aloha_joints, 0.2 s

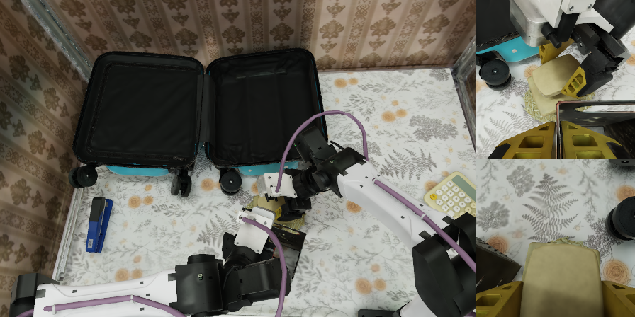R joints 31 102 71 -41 -41 -64, 258 -7 115, -16 67 -72, 97 23 -1, 51. L joints -82 77 62 -45 -42 -49, 171 21 201, 72 -24 -65, -31 -95 1, 2. Camera 14 -12 898, 41 11 -90, 5 -99 -10
[-1.432, 1.339, 1.081, -0.784, -0.736, -0.856, 0.02, 0.540, 1.775, 1.241, -0.717, -0.719, -1.113, 0.55]

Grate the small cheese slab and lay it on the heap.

[-1.432, 1.339, 1.081, -0.784, -0.736, -0.856, 0.00, 0.540, 1.792, 1.205, -0.661, -0.713, -1.116, 0.54]
